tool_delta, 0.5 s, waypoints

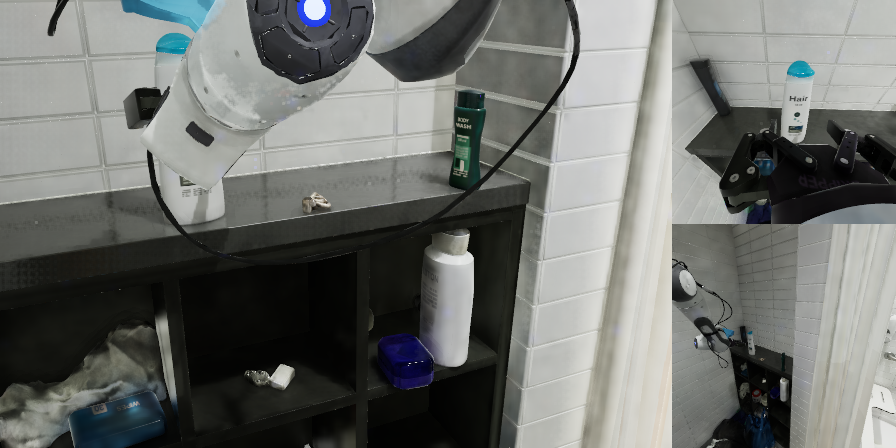R -146 116 627, -39 31 86, 91 0 42, 88. Camera 545, 0 36 93, 100 1 0

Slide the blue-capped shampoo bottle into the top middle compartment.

R516499579500500500500
